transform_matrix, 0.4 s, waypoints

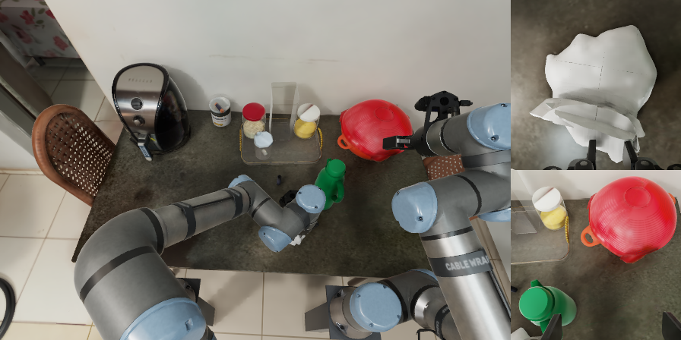R 375 -360 427, 50 1 -87, 1 -100 0, 88. L 228 -110 81, 0 0 -100, 38 -93 0, 27. Camera -88 18 1035, 52 3 -85, 5 -100 0
right matrix: 0.868 0.006 0.497 0.375 0.004 -1.000 0.005 -0.360 0.497 -0.003 -0.868 0.427; gripper: 0.088
left matrix: 0.927 0.376 0.004 0.228 0.376 -0.927 0.001 -0.110 0.004 0.001 -1.000 0.081; gripper: 0.027

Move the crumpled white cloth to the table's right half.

left matrix: 0.926 0.376 0.004 0.230 0.376 -0.926 0.000 -0.110 0.003 0.002 -1.000 0.082; gripper: 0.088
